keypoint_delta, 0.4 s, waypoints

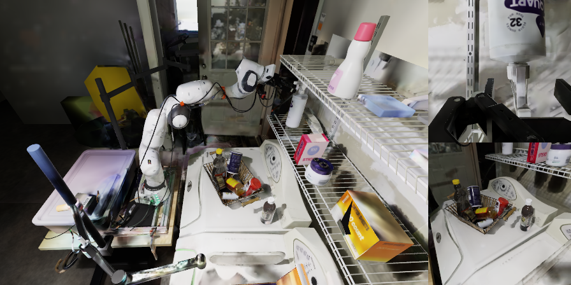R 442 459 1058, 93 38 -1, 1 0 100, 67. Camera 1004, 0 63 78, 100 0 0

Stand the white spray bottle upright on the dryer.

R538507501501497502504496493
